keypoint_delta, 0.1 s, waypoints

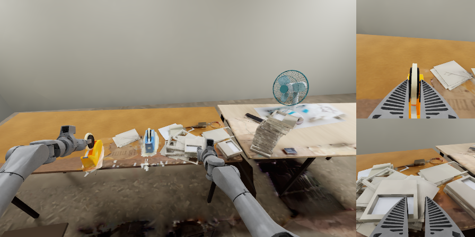R 168 692 632, 3 56 83, 100 3 -6, 43. L -537 618 615, -14 62 77, 98 1 17, 26. Base. Camera 758, 1 59 81, 100 -1 0

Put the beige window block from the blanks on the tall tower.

R500499500544503496457500501 L502500502474499496524500504 B500500500
